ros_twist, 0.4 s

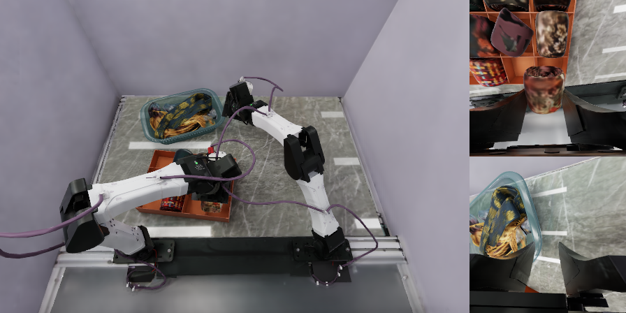R 551 13 100, 73 26 -64, 2 -93 -36, 46. L 150 71 140, 33 -4 -94, -12 -99 0, 60. Camera -119 10 858, 51 -2 -86, -1 -100 2

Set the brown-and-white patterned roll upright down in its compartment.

right_twist: {linear: {x: -0.001, y: -0.001, z: -0.002}, angular: {x: 0.00, y: -0.01, z: -0.01}}
right_gripper: {position: 0.046}
left_twist: {linear: {x: -0.001, y: -0.024, z: -0.007}, angular: {x: 0.00, y: 0.00, z: -0.01}}
left_gripper: {position: 0.040}
